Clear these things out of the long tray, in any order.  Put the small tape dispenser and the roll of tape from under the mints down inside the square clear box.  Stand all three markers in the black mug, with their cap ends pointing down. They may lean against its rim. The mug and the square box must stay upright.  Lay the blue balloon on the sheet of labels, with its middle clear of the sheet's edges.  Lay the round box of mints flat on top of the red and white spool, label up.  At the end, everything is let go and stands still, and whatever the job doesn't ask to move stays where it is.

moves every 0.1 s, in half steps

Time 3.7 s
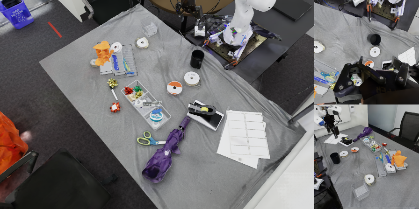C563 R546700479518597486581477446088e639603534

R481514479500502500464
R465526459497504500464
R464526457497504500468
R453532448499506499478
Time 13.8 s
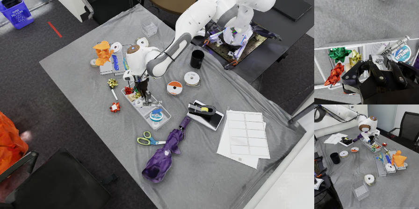C563 R484769395512595471559470425038e573663467

R499502499500500500462
R499500499500500500463
R499502499500500500463
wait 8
R503478503
R508456506
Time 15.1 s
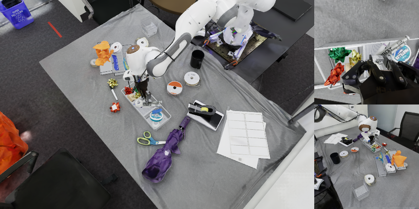C563 R484769395512595471559470425038e573663467

R513426529501500499490
R520404555504500496490
R524414583510498493490
R528436605512498492490
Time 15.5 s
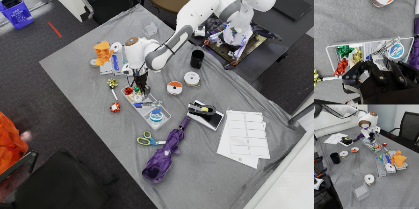C563 R483759398512595471558470424038e574656469

R530460616513496491490
R528482593512496492490
R527486595512494492490
R525484596512492492490
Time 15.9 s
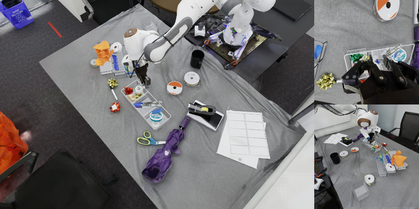C563 R484755412515596477556473422038e576648472

R523480606512492492490
R521480586507492493490
R521478589507492493490
R521476594509492492490
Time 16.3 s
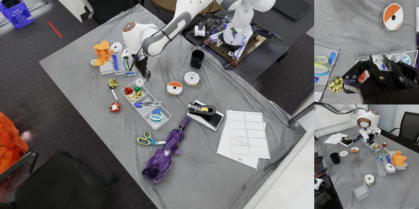C563 R485753424518597482556475421038e576644475

R522476604512492492490
R520478585507492493490
R521478586507492493490
R521478592507492493490
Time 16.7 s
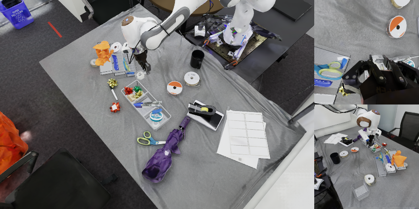C563 R485752435521597486555476420038e576641478

R522476602510492493490
R521478583507492493490
R520478585507492493490
R521478589509492492490
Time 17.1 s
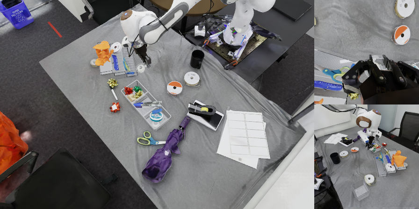C563 R486750447524597491555479419038e576639480

R521476600509492492490
R520478582507492493490
R519478583507492493490
R520478587507492493490
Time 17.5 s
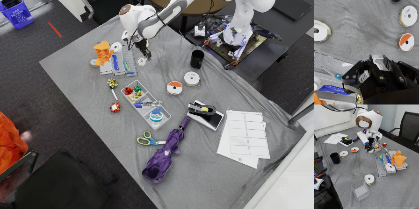C563 R487748460527596497555482419038e576637483

R519476599509492492490
R519478580506492492490
R519478583506492492490
R520478587506492492490
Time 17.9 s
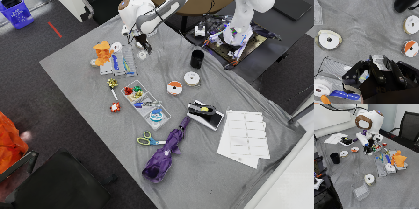C563 R487747472530595501556484419038e576635486

R519476599509492492490
R517480579507492493490
R517478579506494492490
R519478583506492492490
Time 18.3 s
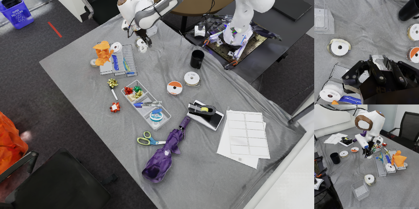C563 R488745484533594506556486418038e575635488

R518476597509492492490
R516478577506492492490
R516478580506494492490
R517478584506494492490
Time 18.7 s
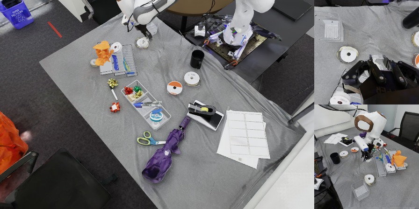C563 R489743496536593511556488418038e574634490

R517476596509492492490
R515478576505492493490
R515480579506492492490
R516478583506494492490
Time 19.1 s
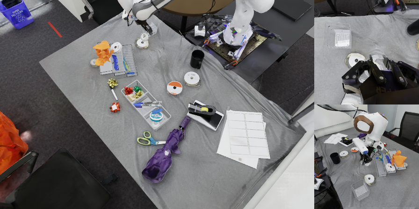C563 R489741507538591515556490418037e573634493

R514478590509494492490
R512480576506494492490
R511482568505492493490
R508484560505492493490
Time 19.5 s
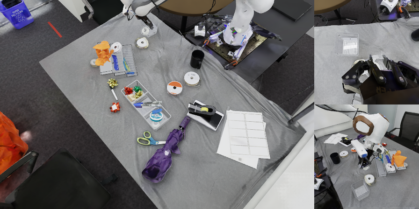C563 R490740517540590518556492418037e573634495

R507486556505492493490
R508486550505494493490
R506488543503494494490
R504490537503494494490
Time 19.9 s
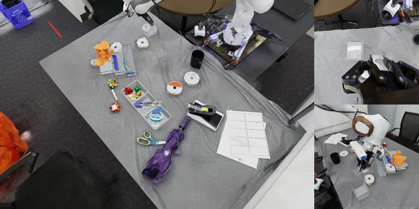C563 R491738523541589520557493418037e572634496

R503490533503494494490
R503492533503494494490
R501492531502494496490
R500492533502494496490
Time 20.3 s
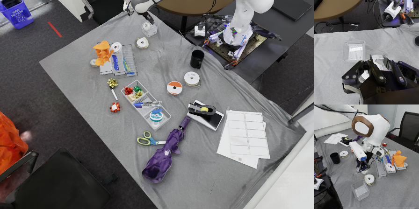C563 R491738526542588522556493418037e572634497

R500494527502494496490
R500494521502492496490
R499494517502492496490
R499496514502494496490
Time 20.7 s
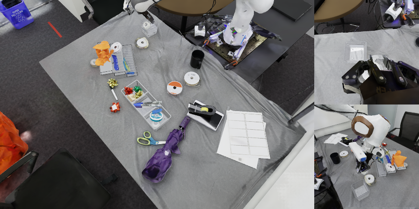C563 R491738528542588522557493418037e572634497

R499496514502494496490
R501496513502494496490
R499496511
R498498507
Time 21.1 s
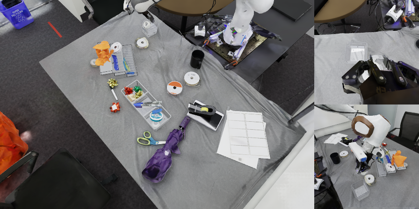C563 R492737530543587524558493419037e572634497

R498498504
hold
hold
hold
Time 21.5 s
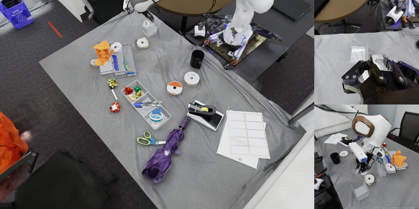C563 R491737530543587524559493420037e571634498

hold
R500496527501498499490
R502494555506498497490
R502492582509496495490
R502492595510496493490
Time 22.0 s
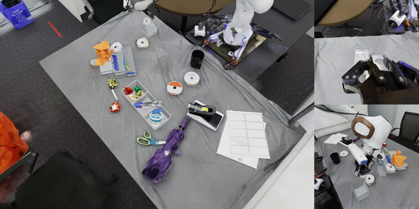C563 R492736538544585527560494420037e570635499

R501492594510496493490
R499520576509498495490
R498546561507498496490
R497574538506498497490
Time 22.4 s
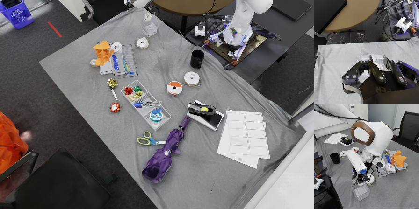C563 R493737549547583530560495420037e568637502

R492590521
R488572508
R487568498
R486560494
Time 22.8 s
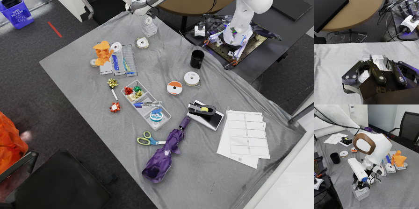C563 R493749552549581534562496422037e564644501

R486558494497500506490
R488544492495502507490
R488540492495504507490
R488536492495504507490
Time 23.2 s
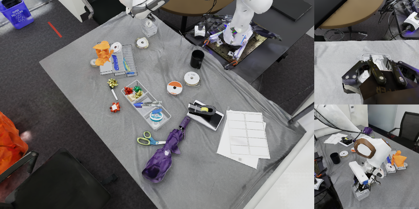C563 R493755553549580534563495422037e563647501

R488534492497504508490
R488532492497504508490
R489530491497504508490
R491530490497504508490
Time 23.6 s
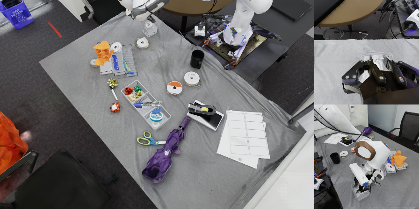C563 R493758553548580535563496422037e562649501

R491530490497504508490
R491530490497506506490
R491524490497506506490
R489518491498506507490
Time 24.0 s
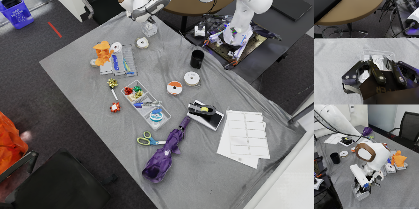C563 R493761553548580535563495423037e561650501

R489512491497506508490
R491510490497506508490
R491510490497506508490
R491510490497506508490
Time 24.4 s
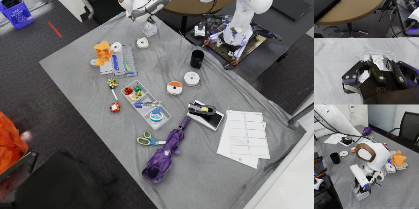C563 R493761553548581534563495422037e561650501

R492510491498506507490
R495510491498504507490
R496508493
R499506493
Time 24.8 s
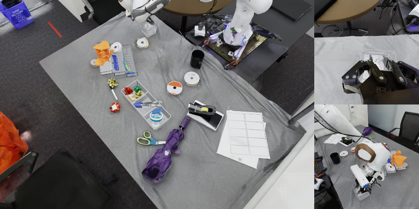C563 R491762552546582533562497421037e561650502

R503504494
R504504496
R504504496
R504504496499500499514
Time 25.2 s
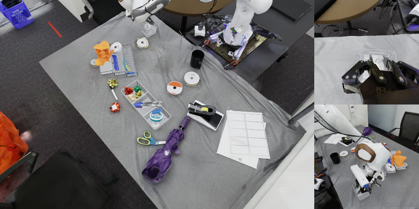C563 R491762552546582533561497421037e561650502

R504504496499500499511
R504504496499500499511
R506500500
R507494505
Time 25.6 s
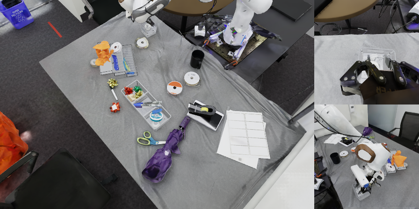C563 R491763551546583532561496421049e561650502

R504492507
R504492507
R504492504
R504492504
R503492503
R503492503
R504492502
R503494500
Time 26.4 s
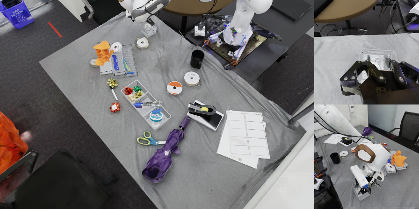C563 R492763552546583532561496421049e561650502

R503494500
R501494499
R500496500
hold
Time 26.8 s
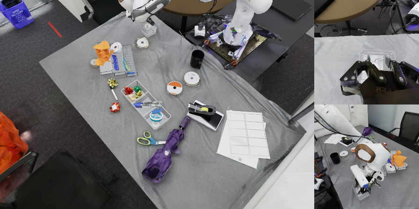C563 R492763552547582532561496421049e561650502

hold
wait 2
R500468500
R500438500
R503414470497506506477
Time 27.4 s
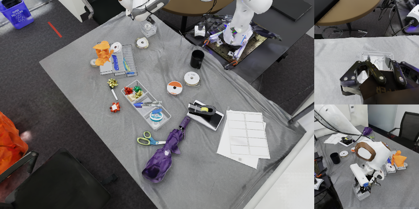C563 R492758552547582533561497421047e562648501

R506402441492510510477
R511430414488516514481
R518462397487522515491
R524492392485524516500
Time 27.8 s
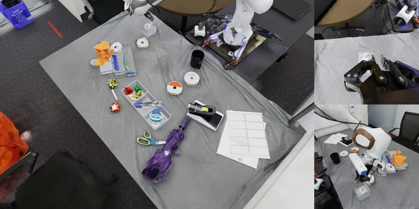C563 R491746541544586527557497418025e567639500

R521508419488520514500
R518514419488520514500
R513516413486524518500
R509514400485526519500
